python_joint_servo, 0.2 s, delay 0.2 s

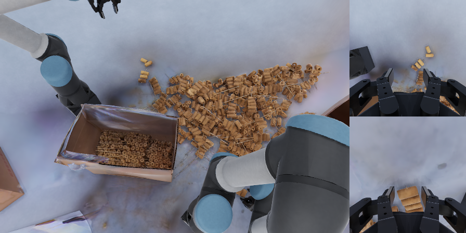R joints -249 -76 158 -149 -85 26, 199 -505 28, -6 39 -92, -99 9 10, 46. L joints -204 -117 117 -89 -91 -99, 320 415 398, -3 -1 -100, 97 -25 -3, 51. Camera -98 -337 1107, 31 28 -91, 67 -74 0
right.servo_j([-4.352, -1.335, 2.759, -2.599, -1.488, 0.453])
right.gripper.move(0.046)
left.servo_j([-3.556, -2.037, 2.042, -1.548, -1.590, -1.733])
left.gripper.move(0.051)

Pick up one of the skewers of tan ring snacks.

right.servo_j([-4.347, -1.333, 2.763, -2.610, -1.489, 0.459])
right.gripper.move(0.038)
